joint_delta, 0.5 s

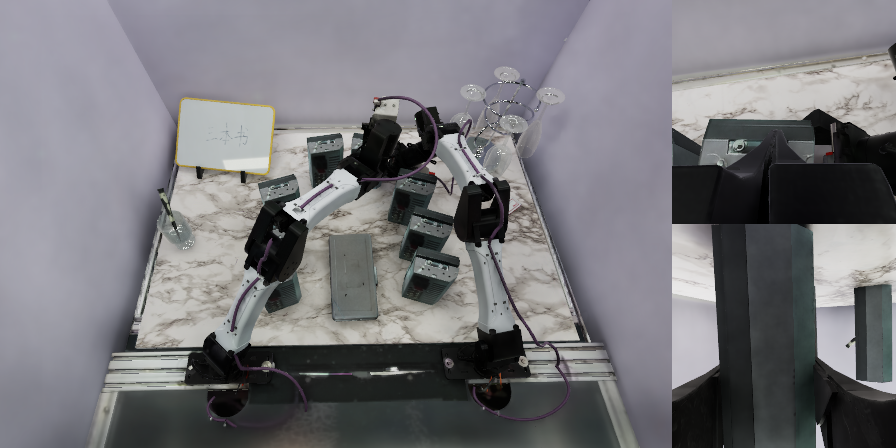R joints 10 150 138 -59 -40 119, 547 -73 92, 13 69 -72, -98 21 2, 59. L joints -41 134 118 -1 -32 -10, 550 -68 200, 96 -14 -24, -15 -99 0, 0. Camera -146 61 940, 50 -1 -87, -2 -100 1

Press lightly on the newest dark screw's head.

R500500500500500500488 L498502498493500499500
